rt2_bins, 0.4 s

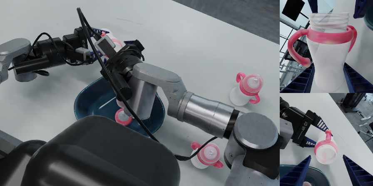R 434 189 175, 48 61 -63, 87 -42 26, 79. L 481 250 107, 70 -65 -30, -60 -32 -73, 60. Camera 90 -62 1037, 28 14 -95, 44 -90 0

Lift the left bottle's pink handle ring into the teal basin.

0 131 132 125 130 126 128 59 128 128 128 128 128 128 207
